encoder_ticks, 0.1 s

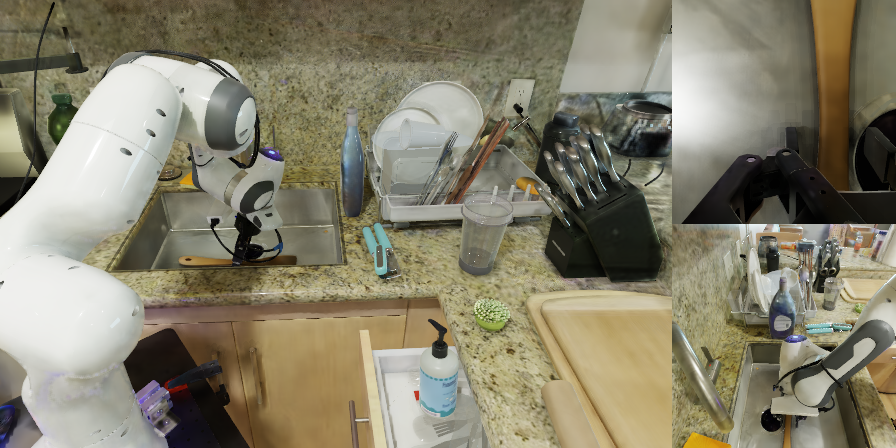R joints 27 51 16 -101 14 145 64, 427 456 -142, -27 22 -94, 64 77 -1, 54. Camera 36 -480 612, 52 66 -54, 78 -62 0
2354,2630,2227,904,2204,3700,2780,54

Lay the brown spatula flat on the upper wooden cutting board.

2362,2636,2221,911,2204,3701,2777,12
